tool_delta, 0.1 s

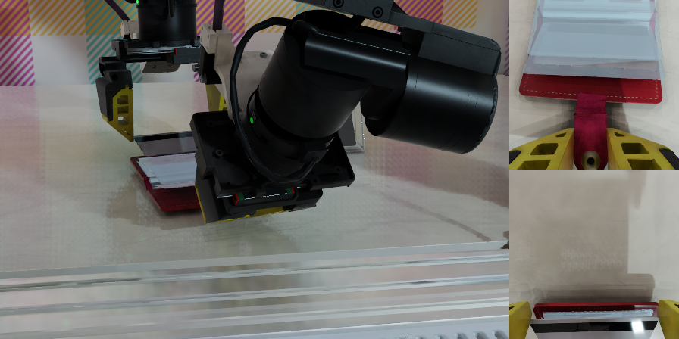R -83 163 673, 3 100 -6, 93 0 37, 84. L -11 183 495, -28 71 64, 92 1 39, 19. Camera 197, 0 30 95, 100 0 0

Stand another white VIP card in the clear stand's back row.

R499500488500500500495 L501500500500500500521
